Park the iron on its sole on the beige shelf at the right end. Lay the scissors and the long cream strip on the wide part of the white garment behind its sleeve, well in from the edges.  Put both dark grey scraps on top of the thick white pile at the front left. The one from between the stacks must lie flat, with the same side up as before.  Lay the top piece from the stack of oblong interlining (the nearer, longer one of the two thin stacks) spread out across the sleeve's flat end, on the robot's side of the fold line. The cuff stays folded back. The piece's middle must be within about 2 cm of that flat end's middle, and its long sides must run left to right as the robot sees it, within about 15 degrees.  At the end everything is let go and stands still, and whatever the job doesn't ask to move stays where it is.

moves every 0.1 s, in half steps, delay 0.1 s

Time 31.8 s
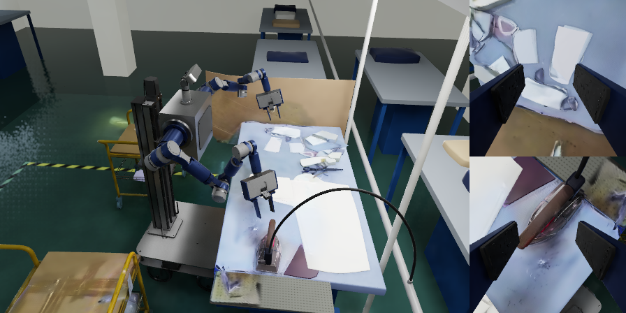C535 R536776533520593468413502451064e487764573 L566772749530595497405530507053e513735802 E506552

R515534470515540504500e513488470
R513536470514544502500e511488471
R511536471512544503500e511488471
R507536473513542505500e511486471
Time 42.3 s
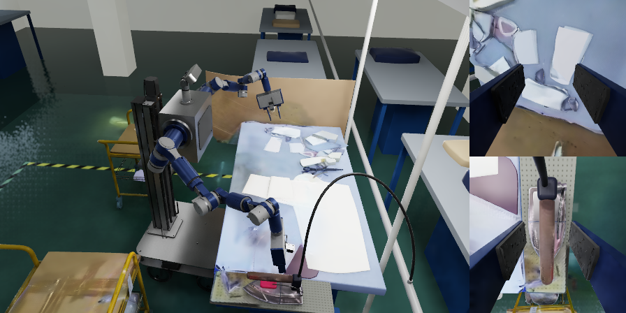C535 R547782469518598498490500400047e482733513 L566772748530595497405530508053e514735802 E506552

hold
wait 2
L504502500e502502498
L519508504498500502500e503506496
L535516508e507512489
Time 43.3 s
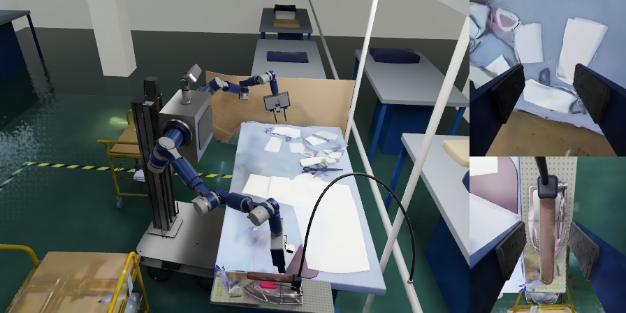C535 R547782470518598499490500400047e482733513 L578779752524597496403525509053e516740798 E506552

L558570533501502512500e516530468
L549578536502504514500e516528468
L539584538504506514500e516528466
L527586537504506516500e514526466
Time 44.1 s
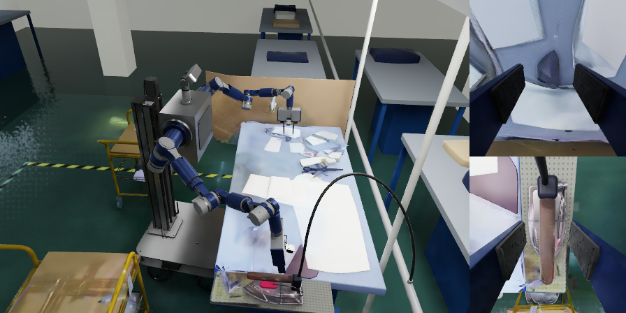C535 R547782470518598499490500400047e482733513 L592811767503600499402503518053e523750785 E506552

L497528510503502506500e503506490
L498510502e502502496
hold
hold
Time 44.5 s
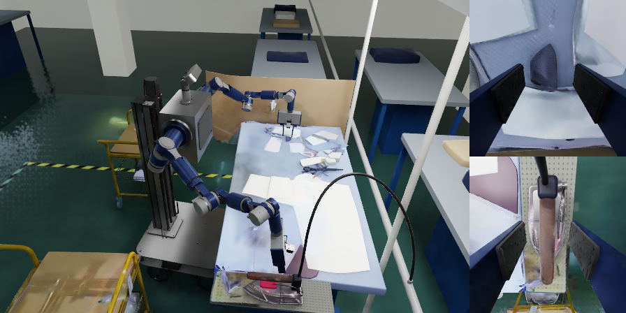C535 R547782470518598499490500400047e482733513 L591816769500600501402499519053e524751783 E506552

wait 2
L502504500498502500500
L504506500498504500500
L504508500500504500500
L504508500500504498500
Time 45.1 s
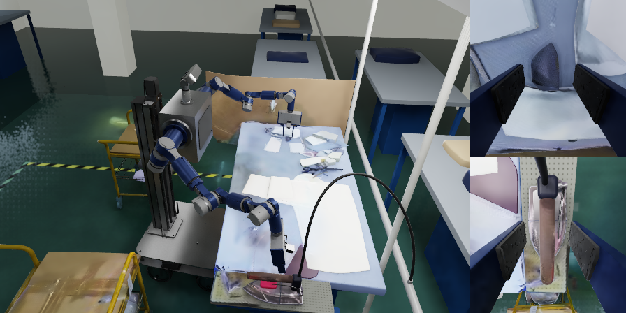C535 R547782470518598499490500400047e482733513 L592817769500600500402500521053e524751783 E506552

L504508500500504498500
L502506500
L502506500500502500500
L502506500
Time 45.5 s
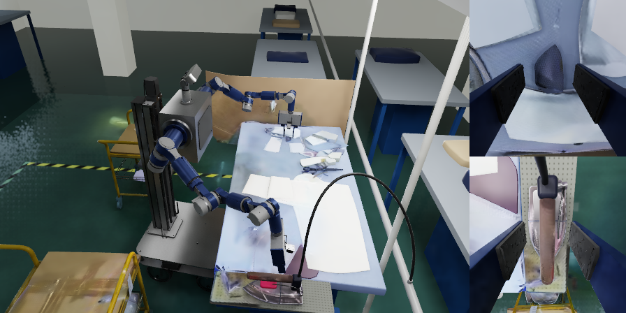C535 R547782470518598499490500400047e482733513 L593817768501600500403501523053e524752782 E506552

L502508500500502500500
L502508500
L502508500500502500500
L502508500
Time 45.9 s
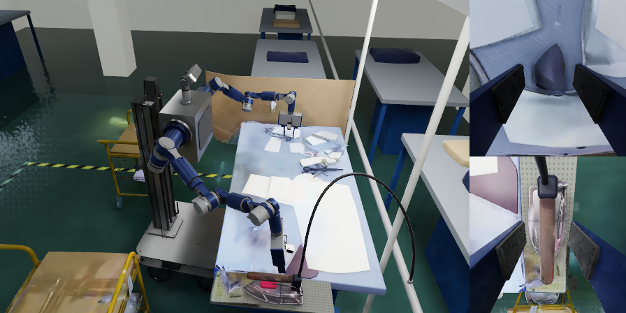C535 R547782470518598499490500400047e482733513 L594819768501600500403501525053e524752782 E506552

L500508500
L500508500
L500508500
L500506500
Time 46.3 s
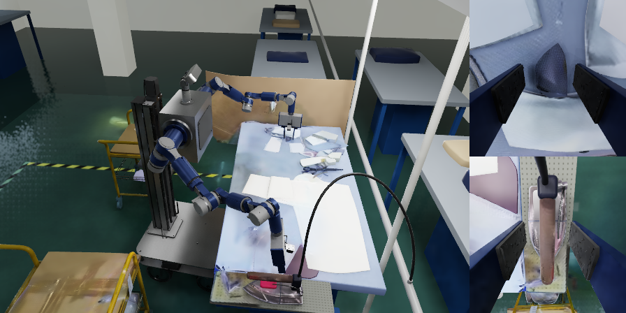C535 R547782470518598499490500400047e482733513 L594821768501600500403501525053e524752782 E506552

L500506500
L500508500
L498508500
L498508500
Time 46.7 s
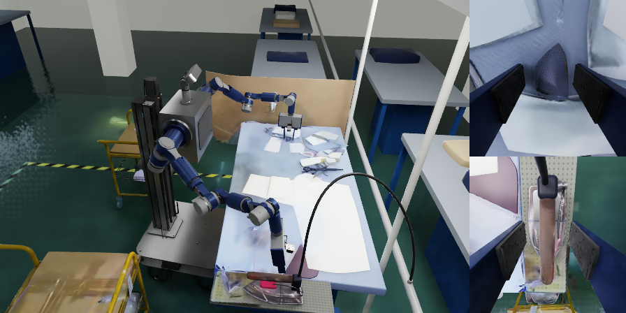C535 R547782470518598499490500400047e482733513 L594822768501600500403501525053e524753782 E506552

L500508500
L500508500
L500508500
L500508500
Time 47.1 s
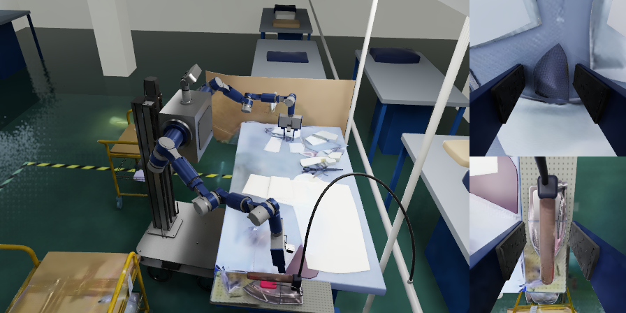C535 R547782470518598499490500400047e482733513 L594823768501600500403501525053e524754781 E506552

L500504500
hold
L500500500
L500498500
L500496500
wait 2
L498498500
L498500500500500502460
L500500500500500502460
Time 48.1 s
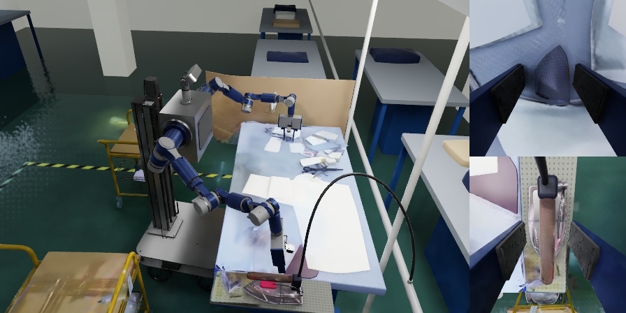C535 R547782470518598499490500400047e482733513 L594824768501600500403501525045e524754781 E506552

L500500500500500500463
L500500500500500500464
L498500500500500500464
L497484490
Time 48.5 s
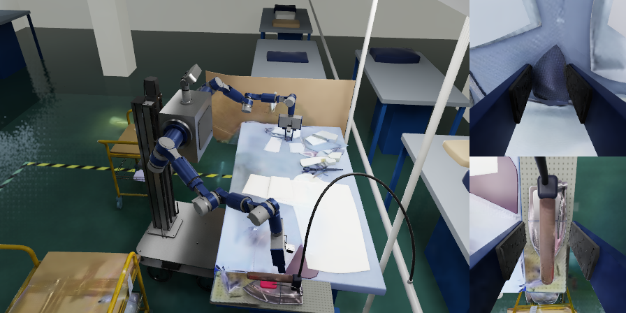C535 R547782470518598499490500400047e482733513 L594824768501600500403501525036e524753781 E506552

L496470482
L496444484
L499424490
L500452496
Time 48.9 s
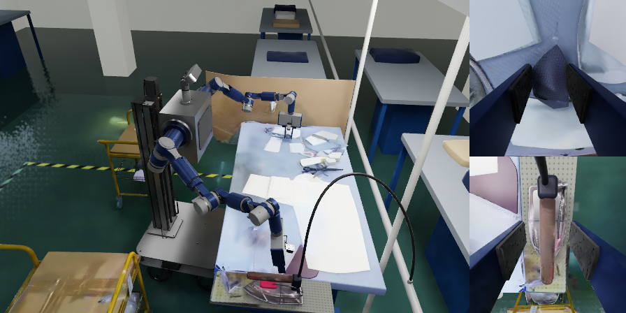C535 R547782470518598499490500400047e482733513 L592816765500600500403500526036e524752781 E506552

L502488498
hold
hold
hold
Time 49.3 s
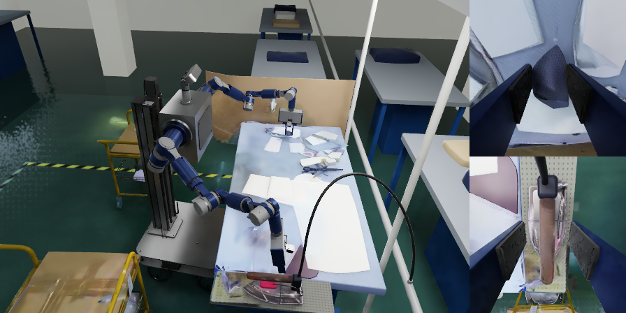C535 R547782470518598499490500400047e482733513 L593811765501600500403501525036e526749781 E506552

hold
L505500509e504494498
L522502530e511484495
L537502552e519470492
L540500568e523460489
L533500573e521458489
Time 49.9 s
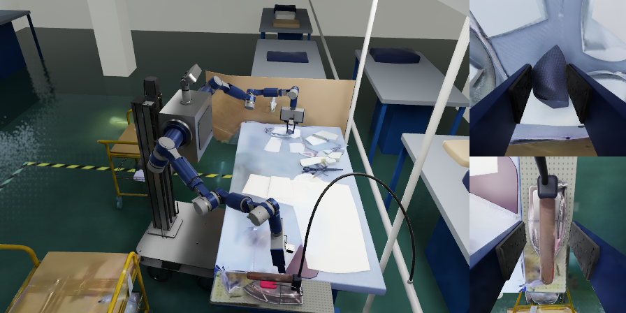C535 R547782470518598499490500400047e482733513 L597812773500600500403500525036e528746781 E506552

L524498564e517462492
L513498541e511474495
L506498515e506490497
hold
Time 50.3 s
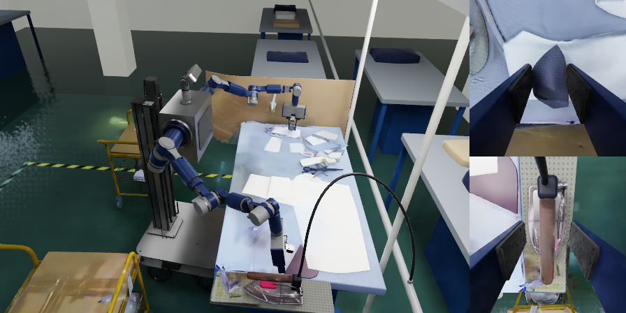C535 R547782470518598499490500400047e482733513 L601812785500600500403500525036e531740780 E506552

hold
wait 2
L500508500
L500516500
L500522500
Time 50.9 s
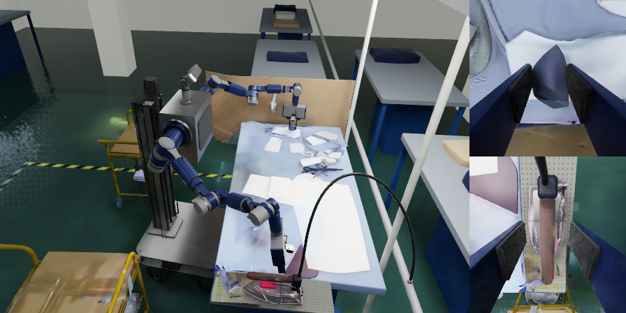C535 R547782470518598499490500400047e482733513 L602813785500600500403500525036e531740779 E506552

L500526500
L500520500
L500512500
L500506500
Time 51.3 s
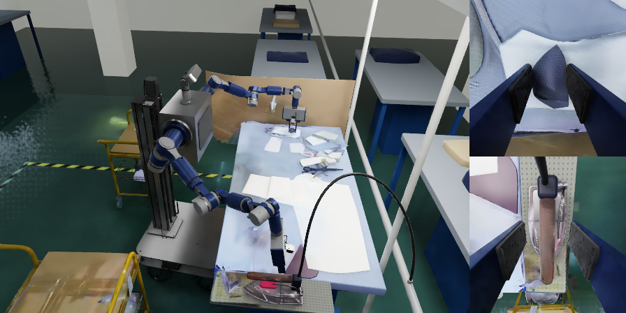C535 R547782470518598499490500400047e482733513 L602817784500600500403501525036e531741778 E506552

L500504500
L500502500502500500517
L500500500502500500517
L500500500500500502511
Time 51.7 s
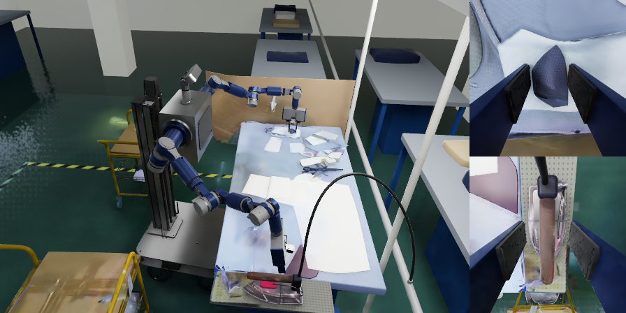C535 R547782470518598499490500400047e482733513 L602817784501600500403501525047e531741778 E506552

hold
hold
hold
L500486500
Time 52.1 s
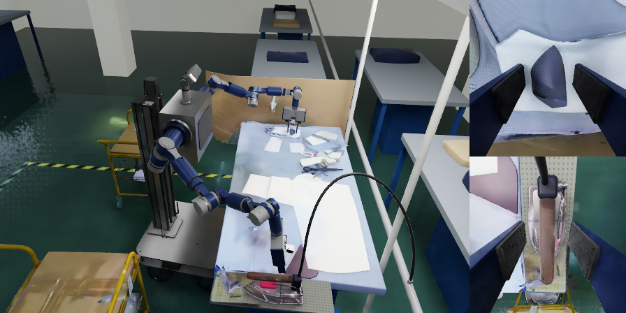C535 R547782470518598499490500400047e482733513 L602818784500600500403500525053e531741778 E506552

L500470500
L500452500
L500440500
L500436500
